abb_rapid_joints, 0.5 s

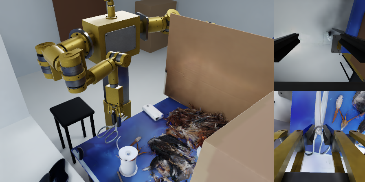R joints 2 70 1 -109 86 99 -3, 296 -262 134, 14 -9 -99, 95 28 11, 19. L joints 34 49 -62 -114 -77 136 -70, 349 489 143, 0 2 -100, 1 -100 -2, 91. Camera 1036 -784 966, -61 55 -56, 67 74 0
T_ROB_R: MoveAbsJ [2.3,69.5,0.7,-109.0,86.2,98.7,-3.2], vmax, fine, tool0;
T_ROB_R: g_MoveTo 19.1;
T_ROB_L: MoveAbsJ [33.9,49.2,-61.9,-114.4,-76.9,135.8,-69.9], vmax, fine, tool0;
T_ROB_L: g_MoveTo 91.0;

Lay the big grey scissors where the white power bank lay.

T_ROB_R: MoveAbsJ [1.2,71.6,0.7,-106.3,85.4,97.1,-5.7], vmax, fine, tool0;
T_ROB_R: g_MoveTo 0.0;
